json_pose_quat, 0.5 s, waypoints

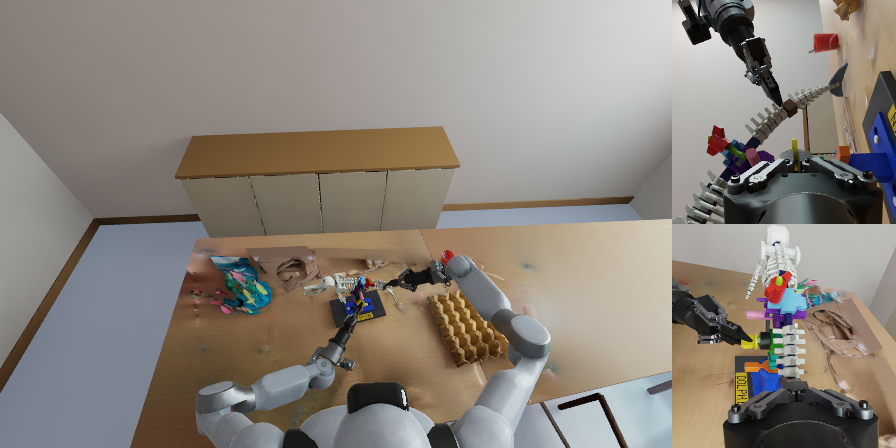R 597 -149 159, 9 88 -46, 98 1 21, 0. L 530 -45 133, 83 -55 7, 7 -2 -100, 5. Camera -54 53 1290, 66 -1 -75, -4 -100 -2
{"right": {"position": [0.597, -0.149, 0.159], "rotation": [0.300, -0.561, -0.643, -0.426], "gripper": 0.000}, "left": {"position": [0.530, -0.045, 0.133], "rotation": [0.354, -0.314, 0.605, -0.640], "gripper": 0.005}}

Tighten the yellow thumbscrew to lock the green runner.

{"right": {"rotation": [0.301, -0.562, -0.643, -0.425]}, "left": {"position": [0.530, -0.045, 0.135], "rotation": [0.363, -0.310, 0.697, -0.534], "gripper": 0.000}}
